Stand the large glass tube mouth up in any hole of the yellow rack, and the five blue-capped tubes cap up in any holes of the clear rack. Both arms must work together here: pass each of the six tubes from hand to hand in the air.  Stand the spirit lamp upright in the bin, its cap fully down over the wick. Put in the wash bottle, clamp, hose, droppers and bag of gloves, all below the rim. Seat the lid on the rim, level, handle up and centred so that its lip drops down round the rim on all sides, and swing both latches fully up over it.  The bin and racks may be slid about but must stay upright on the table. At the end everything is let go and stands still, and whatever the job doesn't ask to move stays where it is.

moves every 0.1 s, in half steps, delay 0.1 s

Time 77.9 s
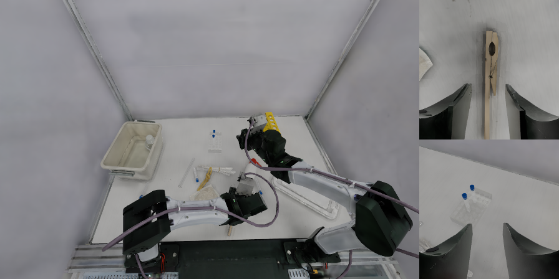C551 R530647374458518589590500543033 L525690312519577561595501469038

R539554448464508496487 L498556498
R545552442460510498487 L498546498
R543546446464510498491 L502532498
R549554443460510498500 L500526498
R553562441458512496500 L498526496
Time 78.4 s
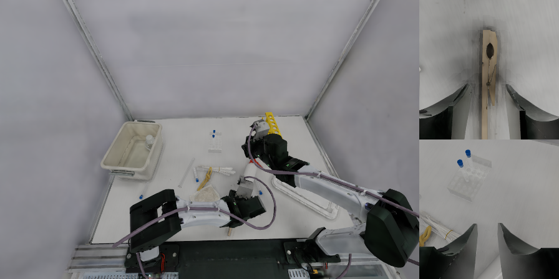C551 R535655367461535585592505540021 L526697312519577561595501469038

R547558445460510496500 L494524496
R549560441458510496500 L494522496
R550562437456510498500 L492520496
R545556440462510498500 L492518496
R548560437460510496500 L492518496
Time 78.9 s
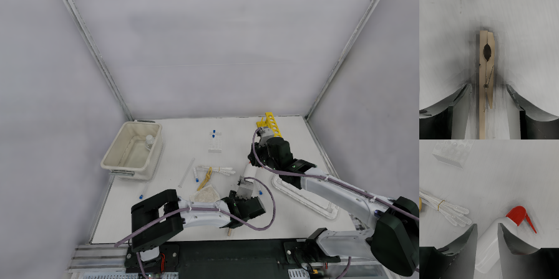C551 R542665358467554577594510533021 L526698312520577561595500469038

R546562434458510496500 L490518495
R541554442462508496500 L492516498
R543562440458510496500 L496510498
R544566436456510498500 L498506500
R537560444462510498500 L496506498
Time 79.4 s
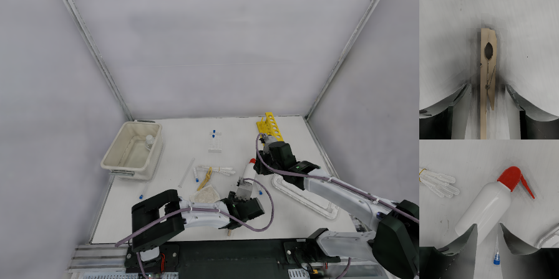C551 R549675350471569566595514526021 L526700312521576561595500469038

R535572446458510496500 L496506498498502502462
R529582450454510495500 L496504498498502502462
R524576457458508496500 L494506496496502502476
R520558463468508496500 L492492496496502504485
R514530471480504497500 L492478496496502504485
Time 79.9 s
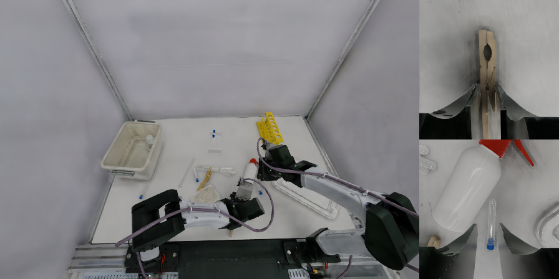C551 R554687344476582552597517518021 L526700312521576562595499468016

R507512480488504499500 L480452505496500504485
R507508482490504499500 L465428512496498502490
R507508482490504497500 L459402520496496500490
R509508484490504497500 L473404525500494494490
R507508486492502498500 L468404532502494492490
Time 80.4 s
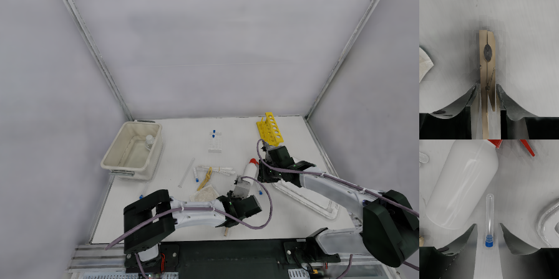C551 R555689343477584549597517517021 L520695312518578560595503468016

R505506490 L462412536502496492490
R502502496 L448410541500496494490
L460420534502496492490
L454426531502498494490
L450432531
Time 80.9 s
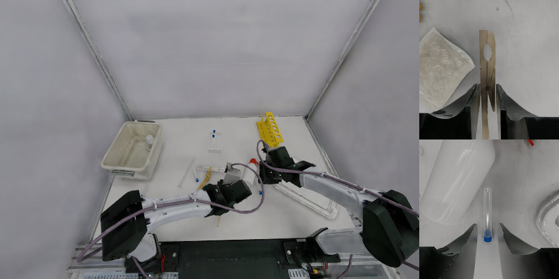C551 R556689341478586546597517515021 L512684319516578561596502472016

L438430539500498496490
L446438535502496494490
L446442531
L444446529
L432444536500500496490
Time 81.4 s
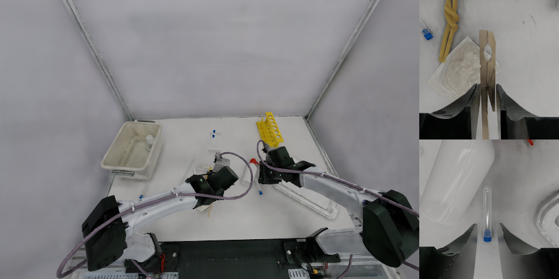C551 R556689341478586546597517515021 L503677325515577562597502474016

L442450531
L442450527
L444452527502502496490
L434444536
L446446533504500494490
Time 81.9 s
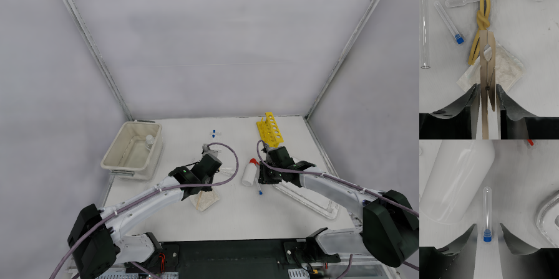C551 R556689341478586546597517515021 L489671331513578560597502476016

L448444531504502494490
L452440533506504494490
L442430543506502492490
L454430541511500491490
L454428541511502491490
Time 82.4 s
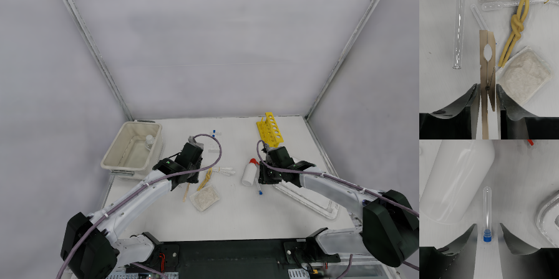C551 R556689341478586546597517515021 L475669338510580559598503480016

L454430539511506491490
L441428545511504491490
L452432541512502493490
L454438539510504493490
L454440539510506495490
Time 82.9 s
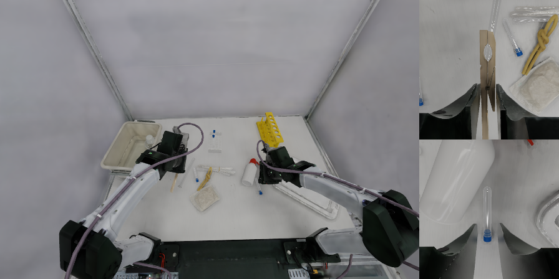C551 R556689341478586546597517515021 L463663344508580560599502483016

L441440549508504492490
L450446543508502494490
L452448541508504494490
L452448541508506494490
L439444549510506495490
